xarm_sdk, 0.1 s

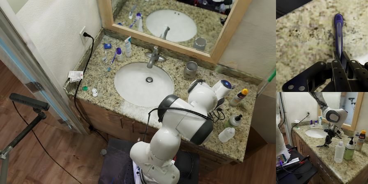R 347 -211 22, -31 28 -91, 67 74 0, 11. Camera -188 40 1371, 44 8 -89, 18 -98 0
arm.set_servo_cartesian([346.9, -211.2, 22.3, -179.9, -24.8, 137.5])
arm.set_gripper_position(107)

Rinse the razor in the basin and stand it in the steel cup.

arm.set_servo_cartesian([347.0, -210.9, 23.2, -179.9, -24.8, 137.4])
arm.set_gripper_position(0)
